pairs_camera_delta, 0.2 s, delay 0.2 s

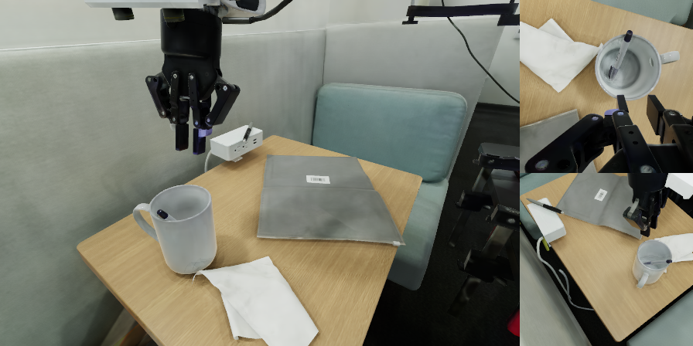R -100 -43 363, -10 94 32, -93 -20 31, 25. Camera 353, 0 -85 -52

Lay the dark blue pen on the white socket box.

position x=-11 y=+53 z=-6 rotation rx=-5.9 ry=+0.0 rz=+1.7 grip=-1
